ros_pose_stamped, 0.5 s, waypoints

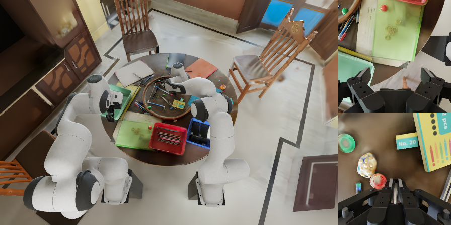R 690 -74 45, 1 0 -100, -80 60 -1, 7. L 330 308 309, -1 -3 -100, -100 -2 1, 85. Camera -191 -30 1257, 50 1 -87, 2 -100 1
right_pose: {position: {x: 0.6899, y: -0.0741, z: 0.0453}, orientation: {x: -0.448, y: 0.894, z: -0.001, w: 0.005}}
right_gripper: {position: 0.0071}
left_pose: {position: {x: 0.3297, y: 0.3077, z: 0.3093}, orientation: {x: 0.713, y: -0.701, z: 0.004, w: 0.014}}
left_gripper: {position: 0.0849}

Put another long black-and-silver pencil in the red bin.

right_pose: {position: {x: 0.6849, y: -0.0733, z: 0.0809}, orientation: {x: -0.445, y: 0.895, z: 0.000, w: 0.001}}
right_gripper: {position: 0.0000}
